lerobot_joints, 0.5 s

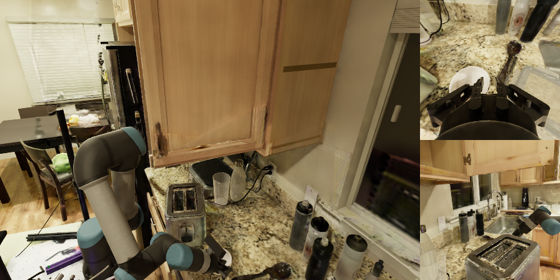R joints -247 -76 133 -159 -46 -72, 457 -298 72, 70 13 -71, 18 -98 0, 30. Camera 127 -846 919, 39 82 -42, 90 -43 0
{"j1.pos": -247.1, "j2.pos": -76.1, "j3.pos": 133.0, "j4.pos": -159.2, "j5.pos": -46.1, "j6.pos": -72.3, "grip.pos": 35}

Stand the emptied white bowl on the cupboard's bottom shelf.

{"j1.pos": -246.8, "j2.pos": -74.7, "j3.pos": 133.2, "j4.pos": -161.2, "j5.pos": -46.3, "j6.pos": -71.8, "grip.pos": 36}
